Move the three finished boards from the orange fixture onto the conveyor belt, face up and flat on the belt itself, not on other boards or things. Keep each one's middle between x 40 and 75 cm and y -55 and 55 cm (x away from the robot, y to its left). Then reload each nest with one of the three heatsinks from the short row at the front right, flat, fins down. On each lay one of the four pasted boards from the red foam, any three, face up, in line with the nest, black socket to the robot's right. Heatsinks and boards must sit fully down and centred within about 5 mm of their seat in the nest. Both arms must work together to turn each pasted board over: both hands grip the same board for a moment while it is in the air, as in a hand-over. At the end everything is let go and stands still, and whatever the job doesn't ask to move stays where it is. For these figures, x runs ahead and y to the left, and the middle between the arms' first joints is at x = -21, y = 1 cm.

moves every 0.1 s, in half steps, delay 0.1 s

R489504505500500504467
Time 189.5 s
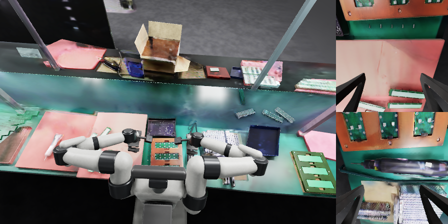C556 R539768356499600494504506600089e593679305 L451767360501600495496495400090e393679312

R479510511501500508467
R448520526502498521480
R426534531502496530500
R408542539502496536500e486552538
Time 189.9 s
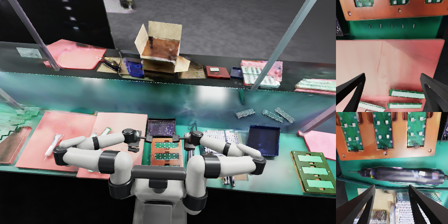C556 R530770362487599497502503600054e592685308 L451767360501600495496495400090e393679312

R397546539500496541500e480560541
R396540548504494542500
R395542544503494542500
R412540533499496535500
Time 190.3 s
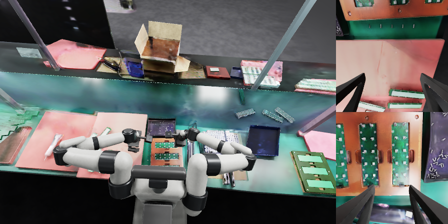C556 R510778372459591499497500600054e588697315 L451767360501600495496495400090e393679312

R428534524501498528500
R458540513500500515500
R481552506499500507500
R496548502
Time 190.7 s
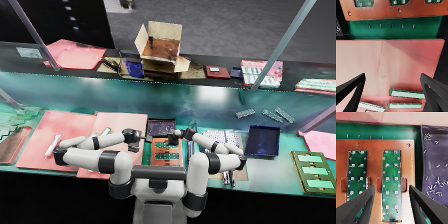C556 R500786375447585498496501600054e584708318 L451767360501600495496495400090e393679312

R498536501
R498524501
R498522501
R501514502
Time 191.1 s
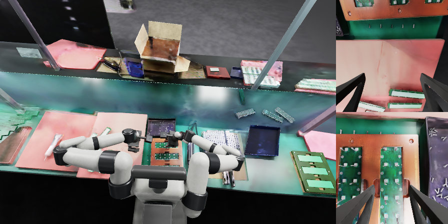C556 R500791375447585497497501600054e583711318 L451767360501600495496495400090e393679312

R500508500
hold
hold
hold
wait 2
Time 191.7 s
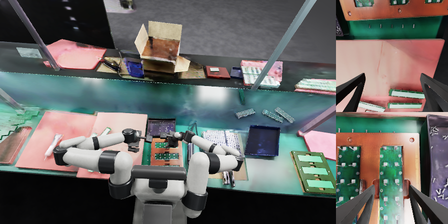C556 R500792375447585498497501600054e583712318 L451767360501600495496495400090e393679312

hold
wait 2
R500510500
R497518499
R499524498
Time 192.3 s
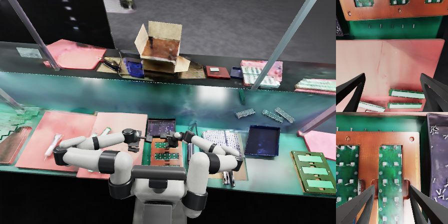C556 R500794375447585498497500600054e582713318 L451767360501600495496495400090e393679312

R497522499
R499522498
R497522499
R497516499
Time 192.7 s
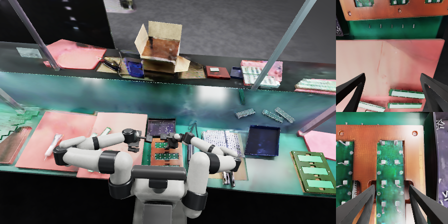C556 R500798375447585498497500600054e581715318 L451767360501600495496495400090e393679312

R499510498
R500502500500500500479
R500500500500500500479
R500500500500500500489
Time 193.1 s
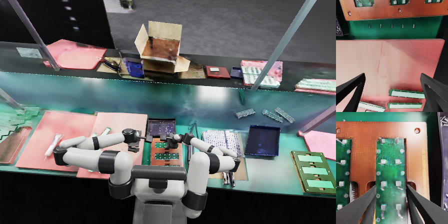C556 R500800375447585498497501600044e581716318 L451767360501600495496495400090e393679312

R500500500500500500491
R500500500500500500491
R501500502500500500491
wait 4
R500488500
R500476500
R500456500
R497438499
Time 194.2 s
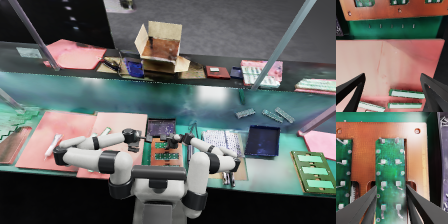C556 R500797375447585498497501600044e582714318 L451767360501600495496495400090e393679312

R500420504500502500490
R504410509500504500490
R514432533503518501490
R522458554505530502490
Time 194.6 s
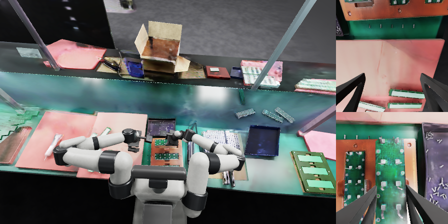C556 R500782377446584501502500600044e584709318 L451767360501600495496495400090e393679312

R535488568503544503490
R536498576504550505490
R537504578502554506490
R535506579503554507490
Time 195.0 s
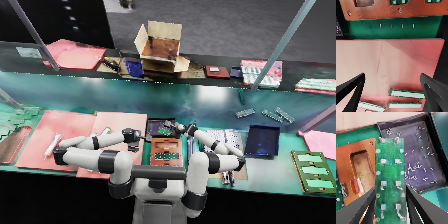C556 R509781394449583523537496593044e584712318 L451767360501600495496495400090e393679312

R532502582505554507490
R532504582503554507490
R530502581503554507490
R530502583503554507490
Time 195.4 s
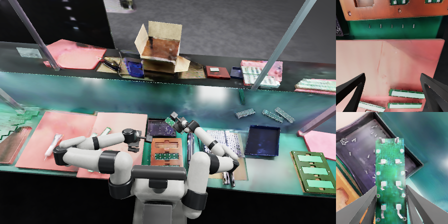C556 R518782412460579546571495570044e577722320 L451767360501600495496495400090e393679312

R527502580504554509490
R528502582504554509490
R525500581504552509490
R523498581506552508490
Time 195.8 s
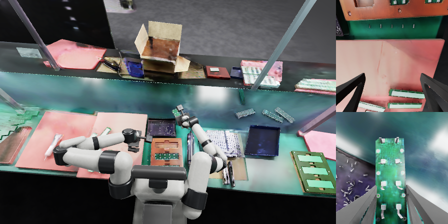C556 R527784429479576561593497536044e565732324 L451767360501600495496495400090e393679312

R516514574505540507490e413526534
R506530567505528507490e416512537
R495550554503514507490
R488564540
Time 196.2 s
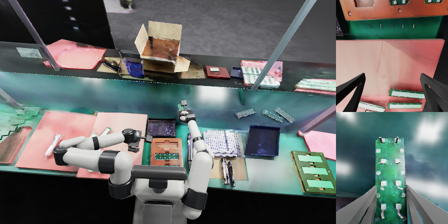C556 R531793441491575565599500514044e551735331 L451767360501600495496495400090e393679312

R493540531
R495518524
R492510518
R494514511
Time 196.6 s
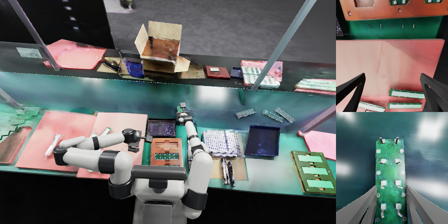C556 R531801445491575566599500514044e544732336 L451767360501600495496495400090e393679312

R497510503
Re493506499
R499496503
R499496503
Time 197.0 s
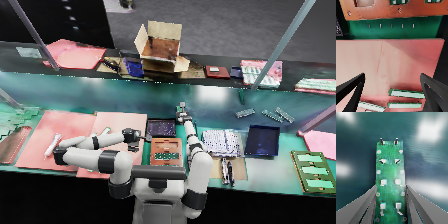C556 R531802446491574567599500514044e542731337 L451767360501600495496495400090e393679312

R498496501
R498496501
R499496503
R499496503
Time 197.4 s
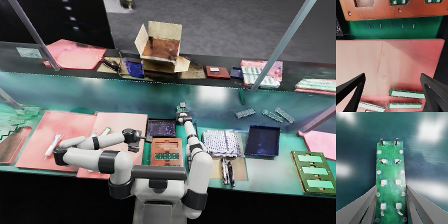C556 R531802446490574567599500514044e542731337 L451767360501600495496495400090e393679312

hold
hold
R501496502500500500514
R501498502500500500513
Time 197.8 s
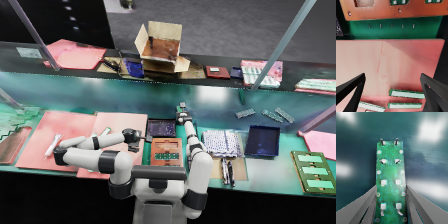C556 R531803446490574566599500514045e542731337 L451767360501600495496495400090e393679312

R501498502500500500510
hold
hold
hold
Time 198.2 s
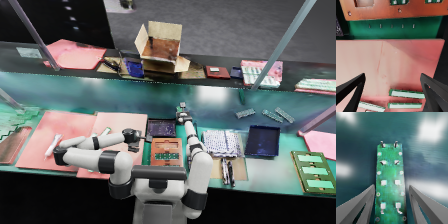C556 R530802446490574566599501514054e544732335 L451767360501600495496495400090e393679312

R501488491
R502474484
R510446468
R516432450
R521428426
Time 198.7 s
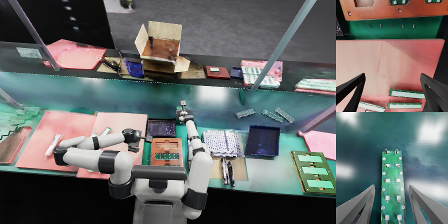C556 R531787440489573567599501514054e550739327 L451767360501600495496495400090e393679312

R523428410e527560419
R507448393496488495500e525558414
R491466385496476495500
R472492386493458494500
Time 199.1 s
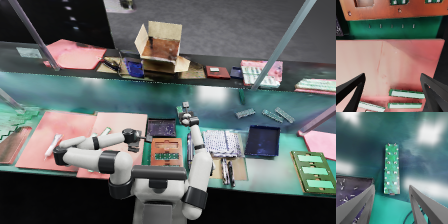C556 R532774422486573566598499522054e559744315 L451767360501600495496495400090e393679312

R462510393492446492500
R463516396492444490500e593458452
R464512398492444492500e588446461
R461506401495444493500
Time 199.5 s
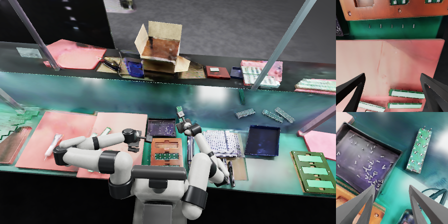C556 R521776401464577552581499559054e575738305 L451767360501600495496495400090e393679312

R465506402496444491500
R464506404496444491500
R464500409498444490500
R463500407498444490500e543408510
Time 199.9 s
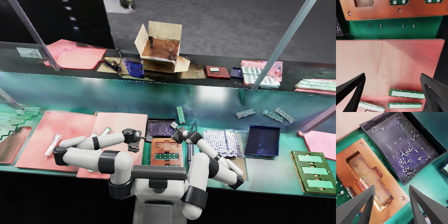C556 R511778380450581530550499586054e587725302 L451767360501600495496495400090e393679312

R463498407497444493500e532412515
R471494415499444492500
R468494418499446492500
R470508433498458494500
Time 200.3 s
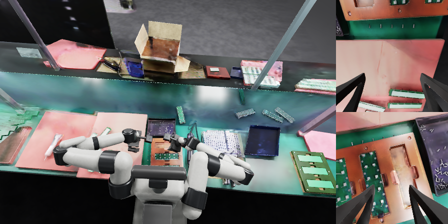C556 R503779361447585506512500599054e592712303 L451767360501600495496495400090e393679312

R475518450499468498500e496474517
R490546476502484499500e492490516
R503570501
R506562510
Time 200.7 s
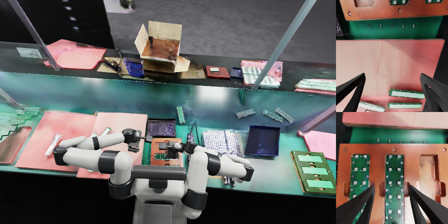C556 R500786355448585499497499600054e591710305 L451767360501600495496495400090e393679312

R496542495
R495528498
R497524499e493502509
R501516497e496496510
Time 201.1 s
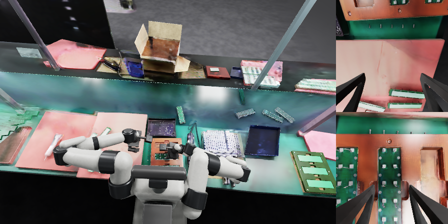C556 R499794354447585499498500600054e589714306 L451767360501600495496495400090e393679312

R500504500
R499496509
R500500506
R502500504
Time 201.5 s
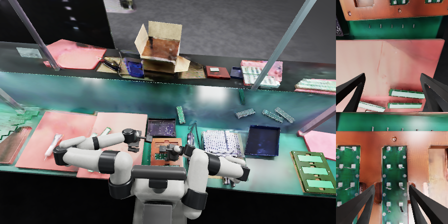C556 R499794352447585498497501600054e589714306 L451767360501600495496495400090e393679312

R502500504
hold
hold
hold
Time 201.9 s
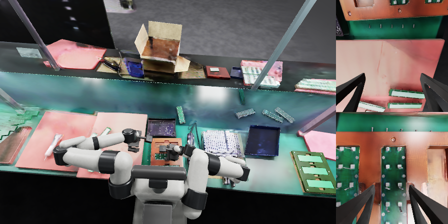C556 R499794353447585498497500600054e589714306 L451767360501600495496495400090e393679312

hold
R502508504500498500500
R504514505
R503520503
R497520497
R497516497
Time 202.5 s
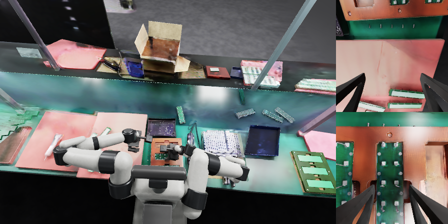C556 R500797355447585499497499600054e588714307 L451767360501600495496495400090e393679312

R498512494
R498506496498498501479
R498504496498498501479
R498502501500498500489
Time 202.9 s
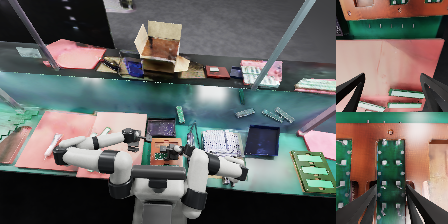C556 R500799354447585497496501600043e588715307 L451767360501600495496495400090e393679312

R499500503502500499491
R498500501502500499491
R499502503502500499491
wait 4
R499488503
R499476503
R497458499
R497440499
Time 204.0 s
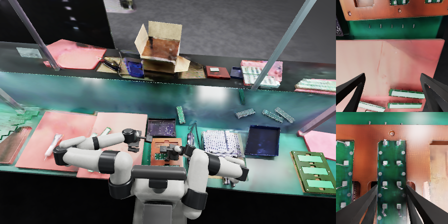C556 R500796354447585498496501600044e589713306 L451767360501600495496495400090e393679312

R500422504
R503414507500504500490
R517436534503516501490
R526464552503526503490e506462508
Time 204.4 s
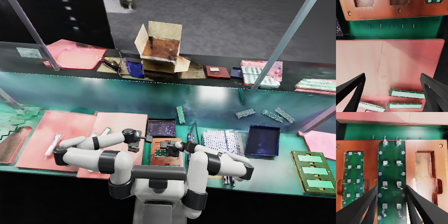C556 R500780357445584501501499600044e591706307 L451767360501600495496495400090e393679312

R542492575503538501490e502478510
R555500594503544501490
R553500601506548504490
R547504591502548506490
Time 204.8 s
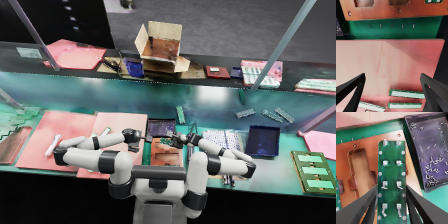C556 R511778377448582522532495595044e591705308 L451767360501600495496495400090e393679312

R544510585500546506490
R546508594502546506490
R546506594502546506490
R541504593503546507490
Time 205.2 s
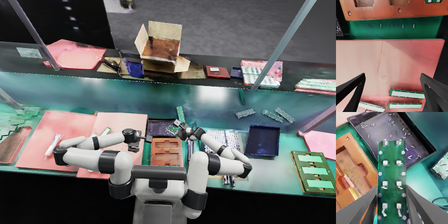C556 R524780399457579543566496575044e588713312 L451767360501600495496495400090e393679312

R541504593503548507490
R541504593502548506490
R539504594502546506490
R538502595505546507490
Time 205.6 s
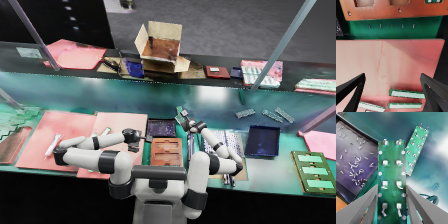C556 R535781417471577556586496550044e581721317 L451767360501600495496495400090e393679312

R536502596505546507490
R535502594503544507490
R524514583503534507490
R514524579504526505490
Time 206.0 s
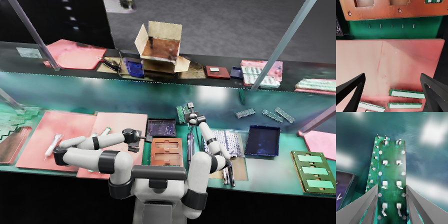C556 R545785435487576564598499520044e568727326 L451767360501600495496495400090e393679312

R499546561503512503490e426506546
R488558548e430498545
R481550527
R483534516
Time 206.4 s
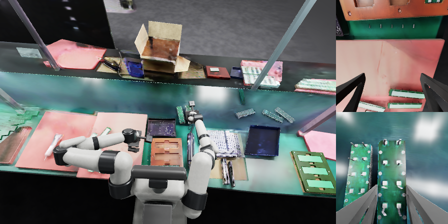C556 R547799443492576564599500513044e556727334 L451767360501600495496495400090e393679312

R487516516
R489516511
R492514501
R493506499
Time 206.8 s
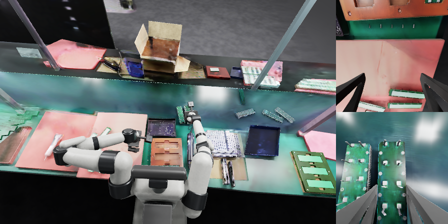C556 R546800446491574567599500514044e551725338 L451767360501600495496495400090e393679312

R495502498
R495502498
R495502498
R495504498
R497504497
R496502500
R497504497
hold
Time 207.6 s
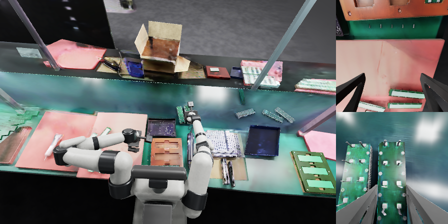C556 R546800446491574567599500514044e551725338 L451767360501600495496495400090e393679312

hold
R501504497
R501504497
hold
R499502498500500500514
R499502498500500500513
R503500501500502500510
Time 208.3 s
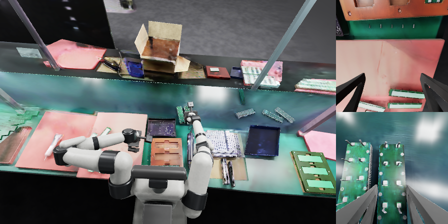C556 R546802445490575566599500514054e551726337 L451767360501600495496495400090e393679312

R503490507
R498492505
R500494504
R505484496
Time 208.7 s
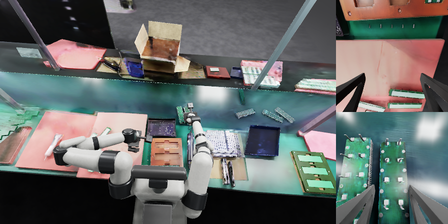C556 R546802445490575566599501514054e552727336 L451767360501600495496495400090e393679312

R502470490
R508448473
R517434454
R524434429
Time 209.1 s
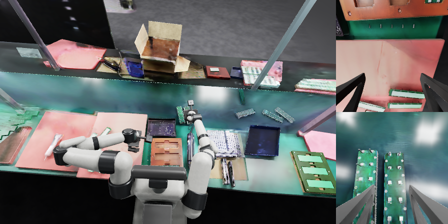C556 R545788443490572568599501514054e561729330 L451767360501600495496495400090e393679312

R527436415
R514446399497492497500e561534414
R506454389497486497500e550536407
R482488384493472494500
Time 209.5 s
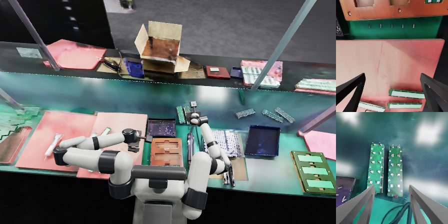C556 R547773425487572568598500519054e575732315 L451767360501600495496495400090e393679312

R460512384491460493500
R450516386491454495500e552482433
R452512390493454494500e548474439
R454516389493454494500
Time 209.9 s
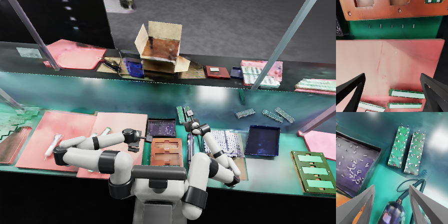C556 R535774402470576558588498548054e585729302 L451767360501600495496495400090e393679312

R457512392494454492500
R451508393495454493500
R449510393493454494500
R451510393495454493500e533420491
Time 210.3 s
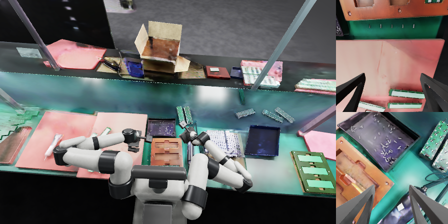C556 R523776378455580541564497577054e594715296 L451767360501600495496495400090e393679312

R452506395496454495500e529396507
R456502399495454493500
R460490415501454491500
R451490410500452496500
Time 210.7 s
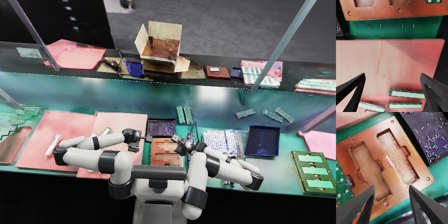C556 R514779358449583522538499592054e597702296 L451767360501600495496495400090e393679312

R450490411500454496500
R457492418500456496500
R452492421499458498500
R461508443501468497500
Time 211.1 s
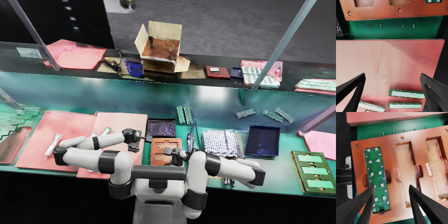C556 R504779338447585504508500600054e596696298 L451767360501600495496495400090e393679312

R470526460500478500500
R487550484500490500500e485520526
R499574492e484526528
R500554504
